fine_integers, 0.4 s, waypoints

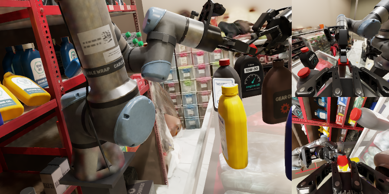R 285 -37 253, -46 78 -42, 21 -36 -91, 39. L 278 -26 249, 45 -78 -43, -87 -50 0, 38. Camera -555 -6 380, 89 35 -28, 32 -93 -16
28547,-3663,25334,-19477,-5290,3390,3850,27826,-2573,24894,19741,-11390,12511,3776

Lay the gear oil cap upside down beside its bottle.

28498,-3652,25203,-19513,-5244,3459,6382,27819,-2632,25049,19696,-11399,12553,2421
